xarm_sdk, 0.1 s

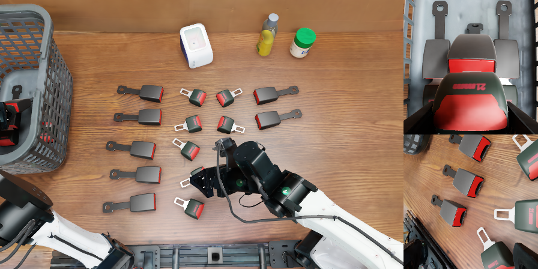R 194 24 149, 21 73 -65, 32 -68 -66, 73. L 372 554 182, 49 2 -87, 3 -100 0, 51. Camera 35 46 888, 35 -3 -94, -4 -100 1
right.set_servo_cartesian([194.2, 23.7, 148.9, -134.3, -22.1, 4.1])
right.set_gripper_position(629)
left.set_servo_cartesian([372.4, 554.1, 182.0, -179.7, -29.5, 1.7])
left.set_gripper_position(440)

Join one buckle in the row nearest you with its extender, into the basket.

right.set_servo_cartesian([194.3, 23.7, 148.9, -134.3, -22.1, 4.1])
right.set_gripper_position(631)
left.set_servo_cartesian([355.9, 555.9, 141.5, -180.5, -21.4, 2.3])
left.set_gripper_position(259)
